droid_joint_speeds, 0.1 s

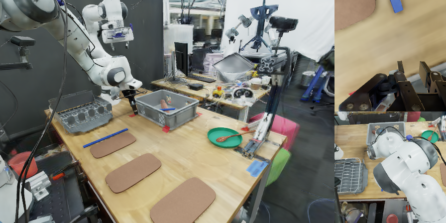R joints 48 41 -16 -106 14 155 41, 579 356 114, 17 4 -98, 30 95 9, 30. Camera 219 -526 546, 51 75 -43, 81 -58 -5

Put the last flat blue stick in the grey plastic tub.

[-0.01, -0.09, 0.14, -0.18, -0.10, -0.09, -0.29, 0.66]
